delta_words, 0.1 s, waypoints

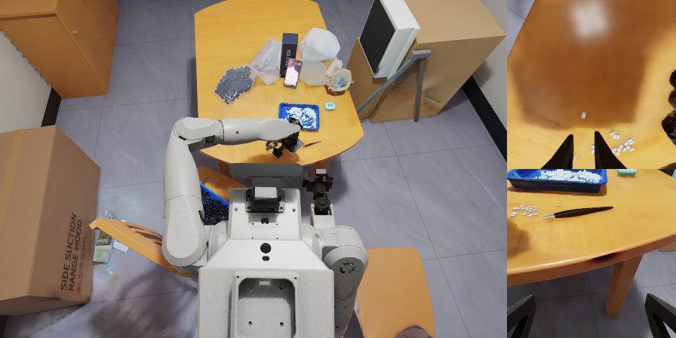R 290 1235 618, 4 33 94, 100 -3 -3, 89. L 174 1210 737, 9 99 9, -68 -1 74, 16. Camera 1249, -1 89 46, 100 1 0

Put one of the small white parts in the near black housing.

R close 1 L right 2 down 12 near 2 tipnear 1 close 2
